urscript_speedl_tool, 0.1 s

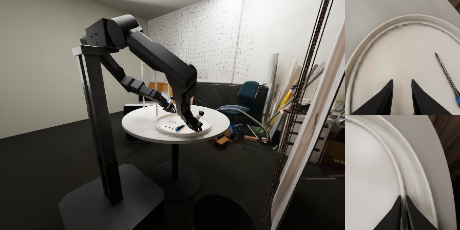R 194 393 847, 60 71 36, 53 -1 -85, 7. L 17 337 1110, 71 69 18, 51 -31 -80, 27. Camera 409, 0 31 95, 100 0 0

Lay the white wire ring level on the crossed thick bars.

speedl(in_tool([0.049, 0.001, -0.066, -0.13, -0.06, -0.15]), a=5) # right
rq_move(255) # right
speedl(in_tool([0.000, 0.000, 0.000, 0.00, 0.00, 0.00]), a=5) # left
rq_move(182) # left
